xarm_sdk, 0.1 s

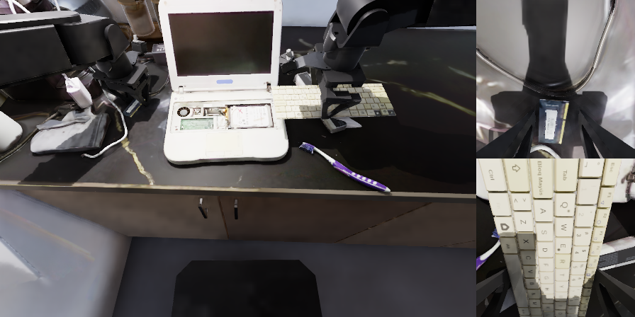R 556 -151 83, 4 1 -100, 100 4 4, 90. L 627 289 12, 1 0 -100, -26 -96 0, 48. Base. Camera 218 26 407, 50 0 -86, -1 -100 -1
right.set_servo_cartesian([555.7, -151.0, 83.1, 177.6, -0.2, 92.3])
right.set_gripper_position(769)
left.set_servo_cartesian([626.6, 288.7, 12.2, 180.0, -0.5, -15.3])
left.set_gripper_position(407)
base.move(0.0, 0.0, 0.0)

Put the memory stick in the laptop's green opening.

right.set_servo_cartesian([555.6, -150.7, 82.8, 177.6, -0.2, 92.4])
right.set_gripper_position(422)
left.set_servo_cartesian([625.7, 289.3, 11.0, 180.0, -0.4, -15.1])
left.set_gripper_position(359)
